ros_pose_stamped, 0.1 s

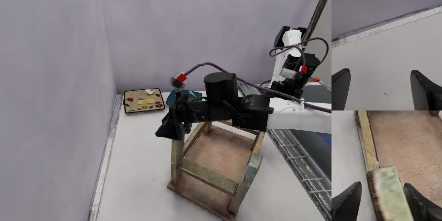R 189 -28 216, 75 62 -22, 64 -77 4, 41. L 569 44 254, 93 -26 -27, -30 -95 -10, 60. Camera 583 472 644, -5 -79 -61, -100 6 0
right_pose: {position: {x: 0.1892, y: -0.0283, z: 0.2160}, orientation: {x: -0.731, y: -0.280, z: -0.591, w: 0.196}}
right_gripper: {position: 0.0412}
left_pose: {position: {x: 0.5687, y: 0.0438, z: 0.2542}, orientation: {x: 0.782, y: -0.151, z: 0.602, w: 0.050}}
left_gripper: {position: 0.0604}

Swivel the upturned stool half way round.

right_pose: {position: {x: 0.1816, y: -0.0009, z: 0.2233}, orientation: {x: -0.739, y: -0.223, z: -0.606, w: 0.192}}
right_gripper: {position: 0.0387}
left_pose: {position: {x: 0.5481, y: -0.0332, z: 0.2279}, orientation: {x: 0.775, y: -0.230, z: 0.572, w: 0.137}}
left_gripper: {position: 0.0602}
